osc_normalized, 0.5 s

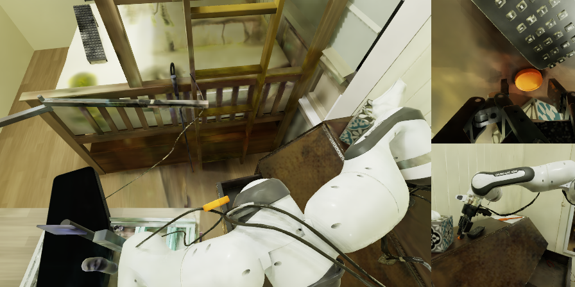R 716 388 277, 5 37 -93, -99 13 0, 49. Camera 154 9 950, 0 56 -83, 100 0 0

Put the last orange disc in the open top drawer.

[-0.001, -0.004, -0.018, 0.001, 0.002, 0.001, -0.13]
